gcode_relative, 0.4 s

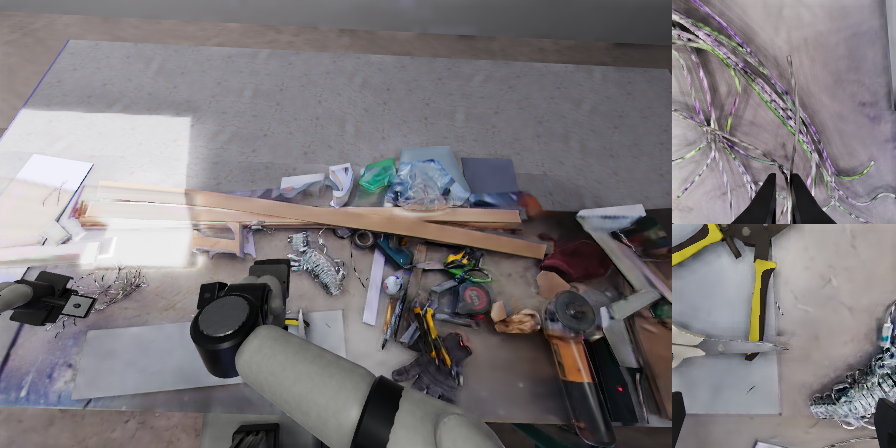R 296 -177 160, -2 1 -100, 100 -1 -2, 89. L 326 313 38, 0 1 -100, -97 23 0, 7. Camera 235 -278 691, 39 -4 -92, -4 -100 3

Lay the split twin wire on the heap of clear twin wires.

T1 G91 G1 X0.0 Y0.0 Z0.0 A0.0 B0.0 C0.0 S88.8
T2 G91 G1 X-0.8 Y-0.1 Z-7.9 A-0.1 B0.0 C0.0 S0.0
